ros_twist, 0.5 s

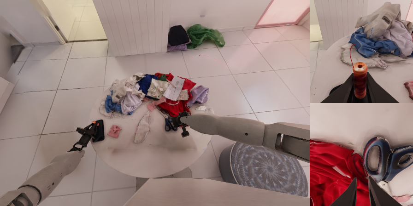R 461 -81 51, 25 8 -96, -30 95 -1, 17. L 451 498 54, 95 -31 -9, -31 -95 5, 18. Base. Head 0 62. Camera 162 60 894, 47 2 -88, 0 -100 -2

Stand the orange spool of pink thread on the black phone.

right_twist: {linear: {x: -0.002, y: 0.000, z: -0.002}, angular: {x: 0.00, y: 0.00, z: 0.00}}
right_gripper: {position: 0.019}
left_twist: {linear: {x: 0.001, y: -0.003, z: -0.011}, angular: {x: 0.01, y: 0.00, z: -0.02}}
left_gripper: {position: 0.005}
cmd_vel: {linear: {x: 0.000, y: 0.000}, angular: {z: 0.000}}
head: {pan: 0.00, tilt: 0.00}
